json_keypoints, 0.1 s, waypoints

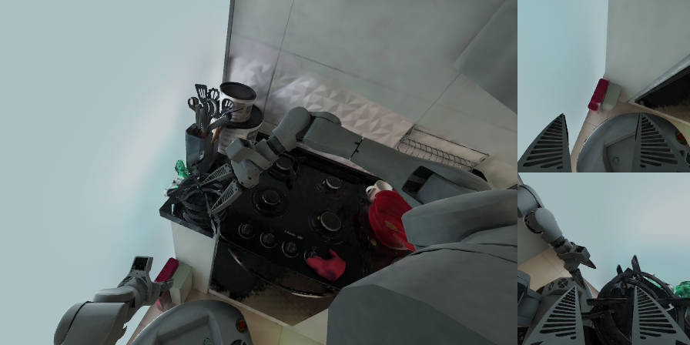R 431 -120 141, 0 68 -74, 100 0 0, 92. L 349 80 -183, 40 -14 -90, -34 -94 0, 119. Base. Head -26 48. Camera 59 -1 662, 58 -42 -70, -38 -90 22
{"right": {"points": [430.7, -201.3, 229.3, 374.9, -120.2, 140.9, 486.5, -119.7, 141.3]}, "left": {"points": [300.9, 97.0, -74.3, 325.4, 14.3, -182.8, 372.6, 144.9, -182.8]}, "base": [0.0, 0.0, 0.000], "head": [-0.450, 0.840]}

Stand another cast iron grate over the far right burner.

{"right": {"points": [433.2, -205.3, 209.3, 377.2, -123.3, 121.8, 488.9, -123.8, 121.1]}, "left": {"points": [301.1, 97.2, -74.6, 325.3, 14.3, -183.1, 372.5, 144.9, -183.5]}, "base": [0.0, 0.0, 0.001], "head": [-0.450, 0.836]}
